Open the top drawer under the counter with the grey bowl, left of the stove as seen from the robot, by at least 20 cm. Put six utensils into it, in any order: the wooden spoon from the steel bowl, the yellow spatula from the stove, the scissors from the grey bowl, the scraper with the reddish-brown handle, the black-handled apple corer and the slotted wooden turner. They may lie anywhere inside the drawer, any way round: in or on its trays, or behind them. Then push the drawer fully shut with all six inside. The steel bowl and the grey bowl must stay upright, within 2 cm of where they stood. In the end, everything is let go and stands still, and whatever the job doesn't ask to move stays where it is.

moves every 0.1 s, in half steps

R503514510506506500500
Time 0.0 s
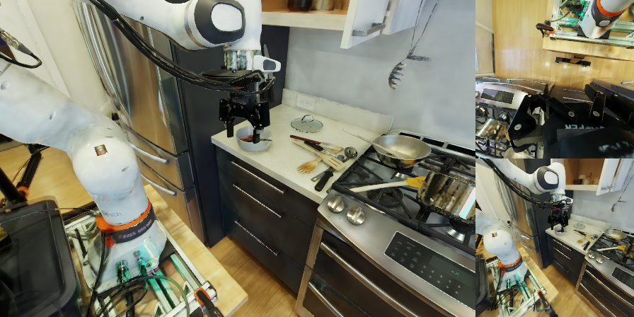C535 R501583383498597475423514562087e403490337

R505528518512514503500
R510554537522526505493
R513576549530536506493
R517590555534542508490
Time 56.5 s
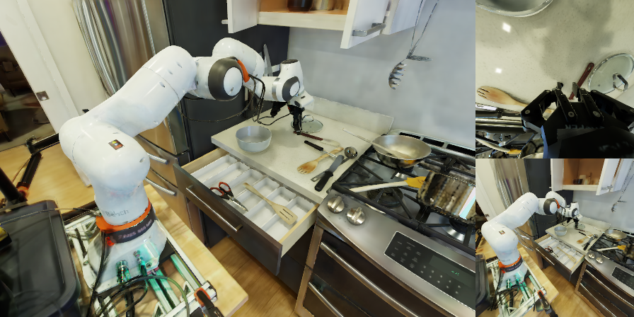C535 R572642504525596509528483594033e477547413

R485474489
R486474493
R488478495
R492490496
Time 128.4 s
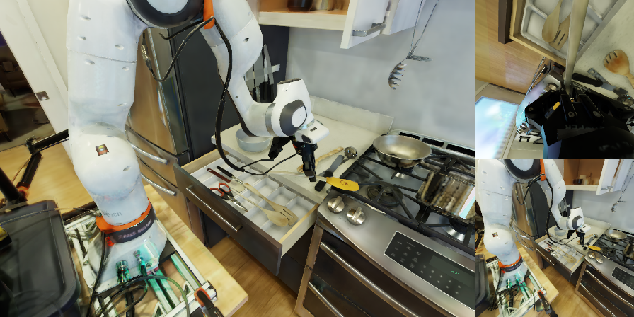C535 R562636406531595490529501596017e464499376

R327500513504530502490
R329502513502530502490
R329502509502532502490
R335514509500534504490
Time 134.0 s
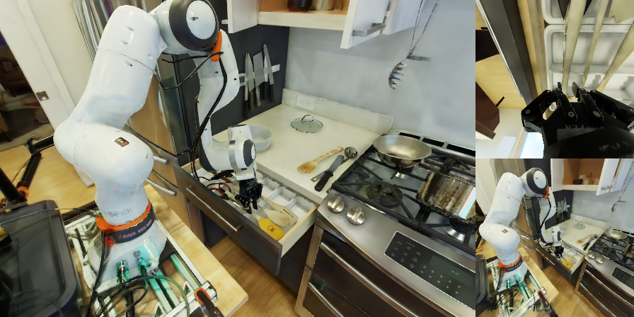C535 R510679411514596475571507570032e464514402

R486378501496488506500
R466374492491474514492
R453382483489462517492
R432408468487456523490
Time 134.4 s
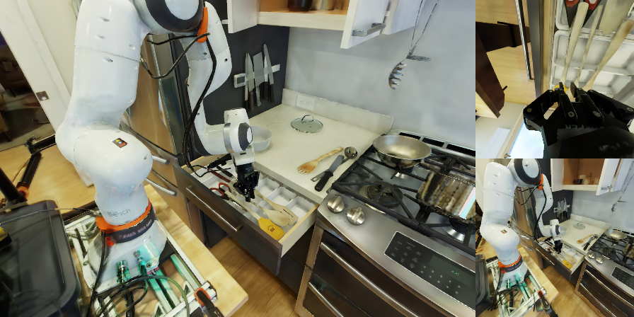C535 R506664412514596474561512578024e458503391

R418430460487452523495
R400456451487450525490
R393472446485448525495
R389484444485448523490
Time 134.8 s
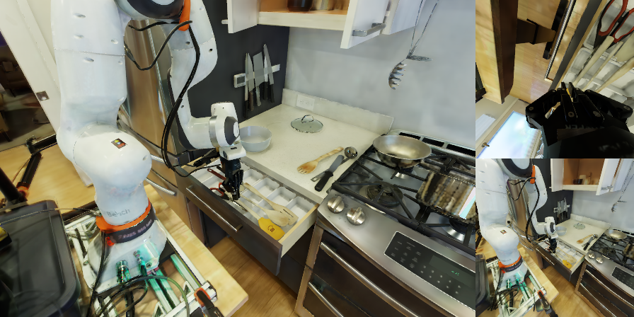C535 R494659408511595472541521589014e452496383

R393490444485448523494
R403496447485446521491
R410502451485444521495
R426516460487444519493
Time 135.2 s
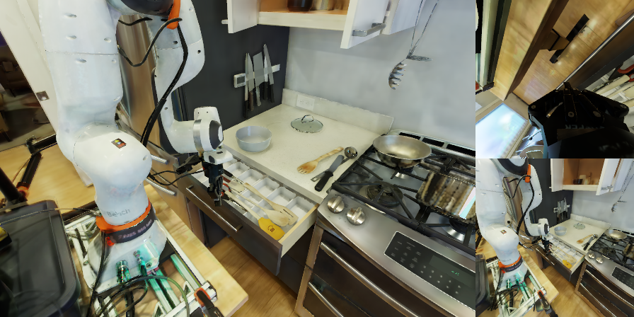C535 R475660399507594468511532594002e448494381

R440532469487444519500
R461554482487446519500
R474576491489446521500
R490592501489450519500
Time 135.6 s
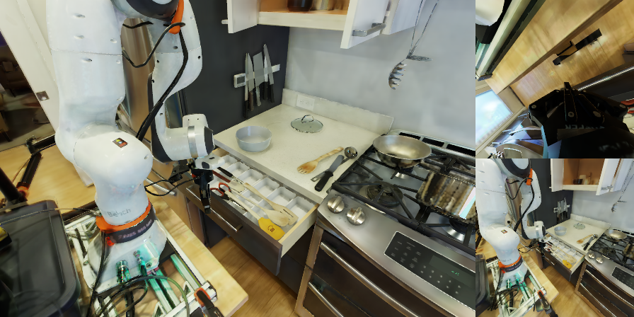C535 R467665395507593464484536592000e450496385

R504600506489456519500
R515594511489464515500
R519586513491468514500
R521574515493474510500
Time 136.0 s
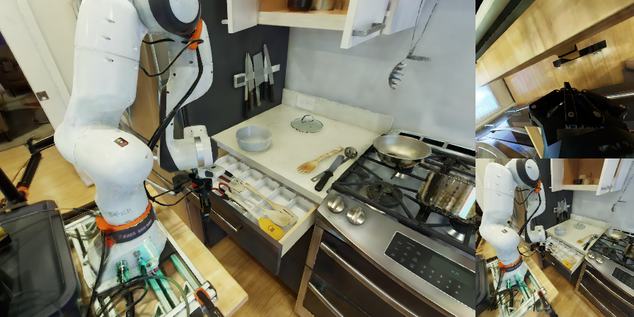C535 R466674394507592462468538586000e456504395

R519562513496478508500
R519550513496482506500
R517542513498484506500
R517532513498488504500
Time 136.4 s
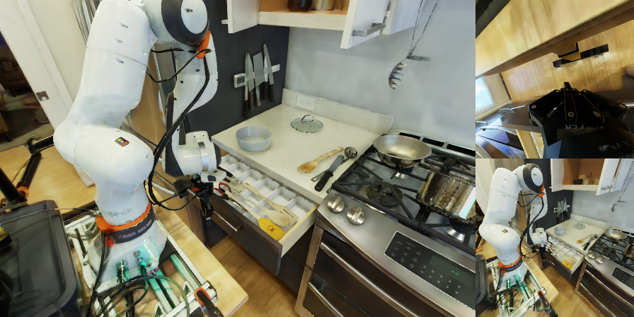C535 R466681394506591460460539583000e459510401

R515524511500490502500
R515520511500492502500
R513516511500494500500
R513516511
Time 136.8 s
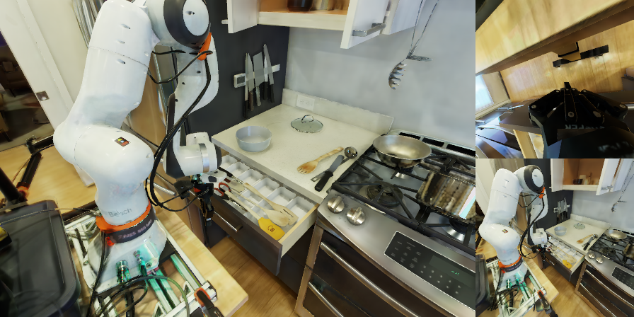C535 R466682395507591460458539582000e459511402

R513516511
R512514509
R508512504
R504508502
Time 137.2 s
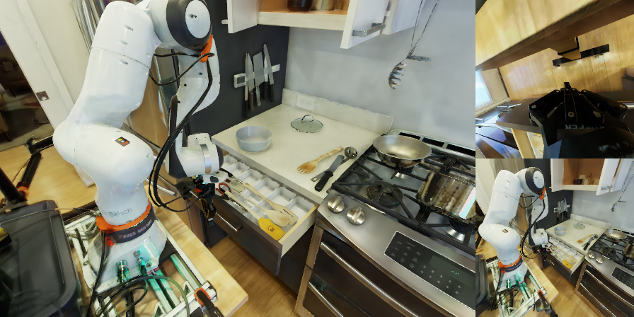C535 R468683396508591460457539581000e460513404

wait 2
R500496500
R500496500
R500496498
R500496498
R500496500
R498496500
R498496500
R498496500
R498496500
R498496500
R498496500
R498496500
R498496500
R498496498
R498496498
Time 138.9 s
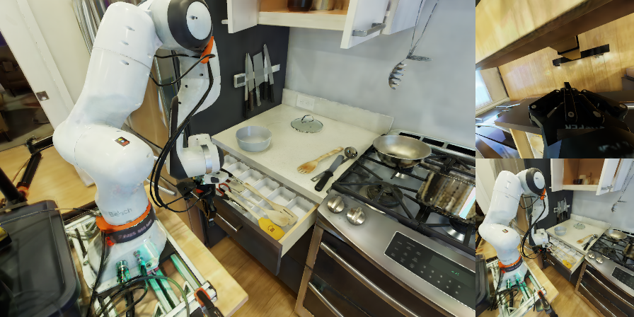C535 R468684396508591460456539581000e460514404

R498496498
hold
hold
hold
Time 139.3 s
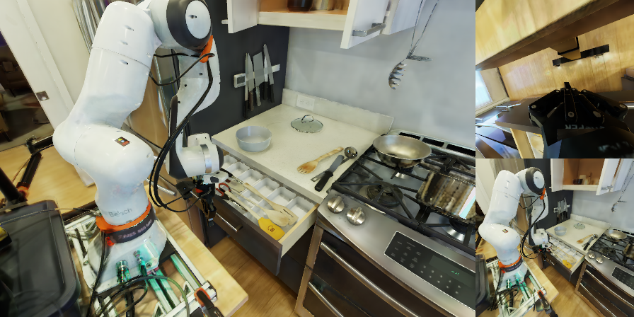C535 R468683396508592460456539581000e460513404

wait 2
R510502509
R517502515502498498500
R527502523504496496500
R534502530504496494500
R538504534504494494500
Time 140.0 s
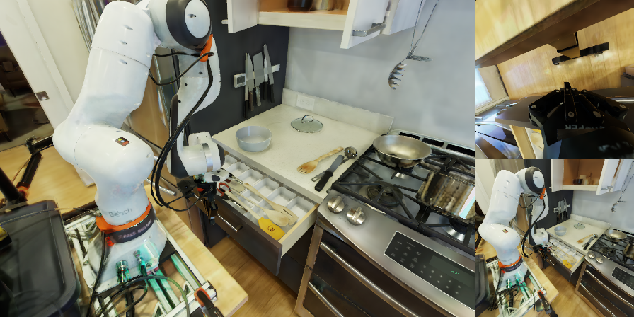C535 R470683398509592462456538582000e459513404

R540504534504494494500
R544506538504494492500
R552506543506492492500
R565506558509492488500
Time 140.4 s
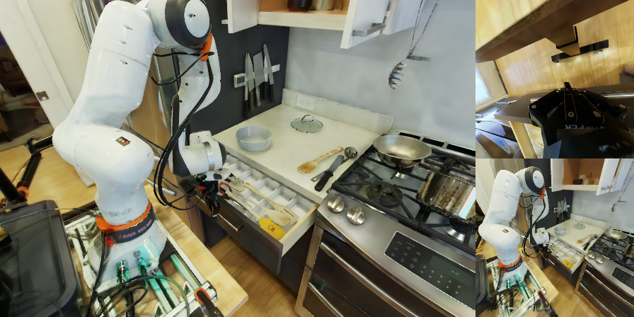C535 R472683400511592463455538581000e459513404

R576506570511492487500
R592506585513490485500
R601508595515490483500
R595510591515492483500
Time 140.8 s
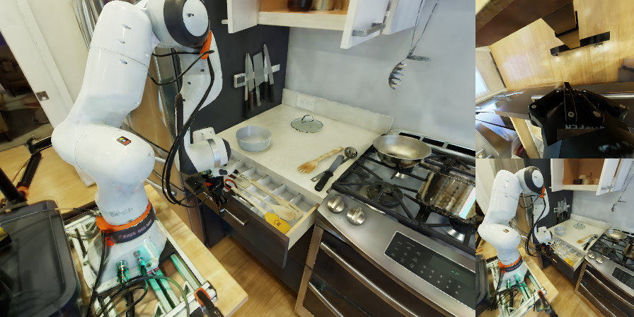C535 R480682407517593468454536581000e458513404

R597512595515492483500
R595516595515492483500
R593520591515492483500
R593522591515492483500
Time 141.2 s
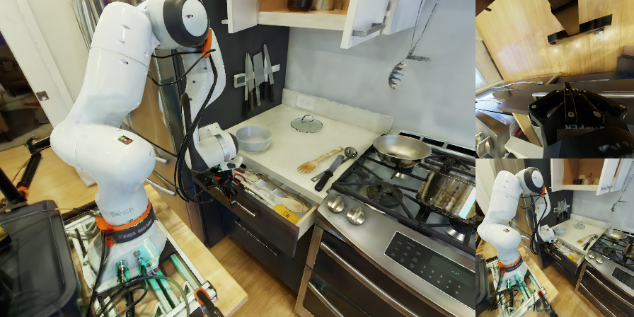C535 R490681417524594474453535581000e458513405

R593522593515490483500
R591522591513490485500
R593522593515490485500
R595522595515490483500
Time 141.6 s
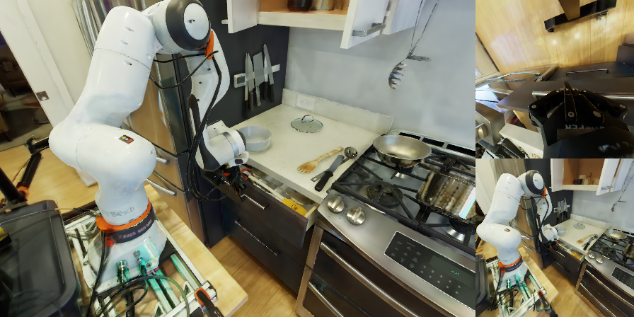C535 R500681426530593480452533581000e458516408

R593520595515490483500
R595520595515490483500
R593520595515490483500
R589520591513490485500
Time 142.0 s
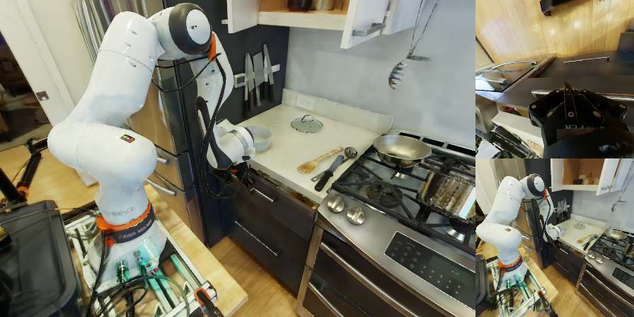C535 R512681437538592488450531581000e459521412

R572520576511492489500
R565520568509494488500
R555522557509494490500
R545524548508494492500
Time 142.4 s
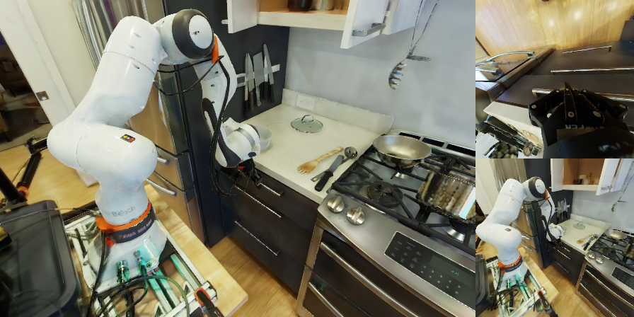C535 R520680445543590493450530581000e459524414

R540524542506494492500
R534524538504496494500
R532524536504496494500
R530524534504496494500
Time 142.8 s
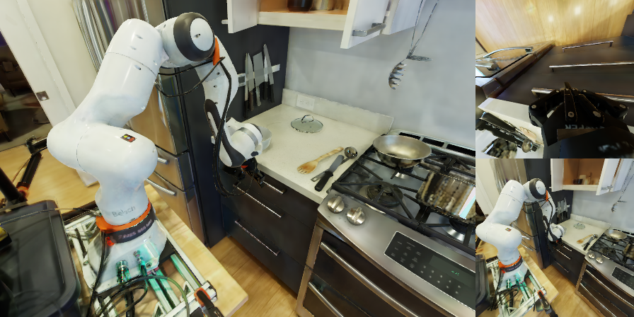C535 R523680448545589495449530581000e460526415

R530524534504496494500
R530524534504496496500
R528522532504496496500
R528520532504496496500
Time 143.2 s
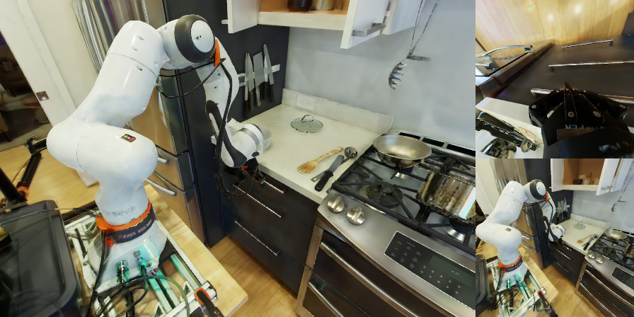C535 R524681449545589496449530581000e460527416

R526516531504498496500
R526516531504498496500
R526514531504498496500
R526514531504498496500
R526514531504498496500
R526514531504498496500
R526514531504498496500
R507512512504498496500
R490508495504498496500
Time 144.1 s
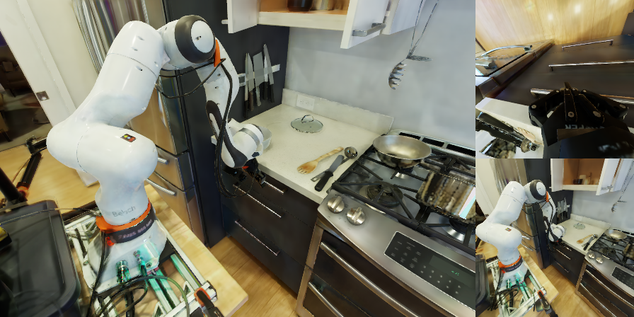C535 R524681449545589497449529581000e459527416

R462486468500498500525
R435468442494498506525
R424448432487500513540
R424430430485500517540
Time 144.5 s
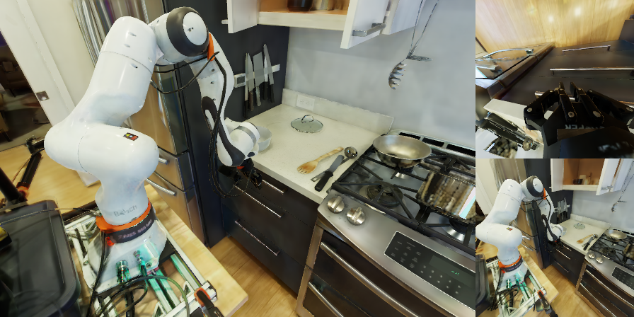C535 R517678444543590495447529580027e456522414

R439428439483500515540
R449432443483500513539
R457446450485500511539
R464458454487500511530
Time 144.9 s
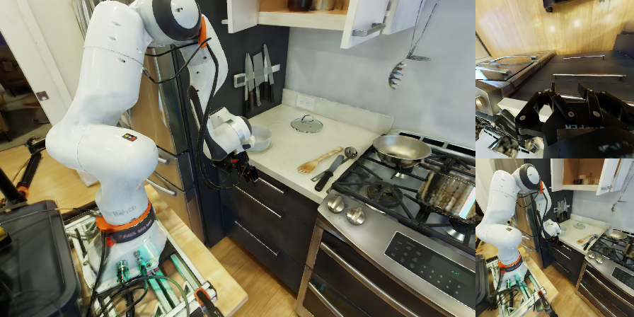C535 R510668438538592491445530578064e454511405

R474470461489500509527
R482478467490502507517
R487488475492502506508
R493496482494502504500
